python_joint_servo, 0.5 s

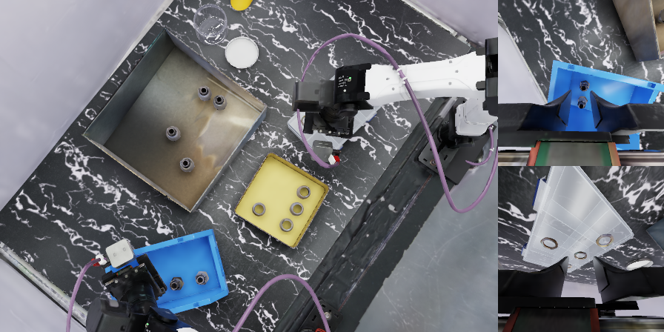R joints 32 102 70 -57 0 -87, 290 -168 60, 1 -1 -100, 87 49 0, 56. L joints 19 97 67 -26 22 40, 402 396 107, 62 -19 -76, -43 -90 -12, 41. Camera 274 166 1027, 8 -11 -99, -80 -59 0
right.servo_j([0.556, 1.784, 1.224, -1.003, 0.001, -1.523])
right.gripper.move(0.056)
left.servo_j([0.326, 1.690, 1.176, -0.448, 0.380, 0.693])
left.gripper.move(0.041)

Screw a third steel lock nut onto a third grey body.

right.servo_j([0.562, 1.792, 1.211, -0.990, 0.000, -1.519])
left.servo_j([0.331, 1.728, 1.160, -0.427, 0.395, 0.712])
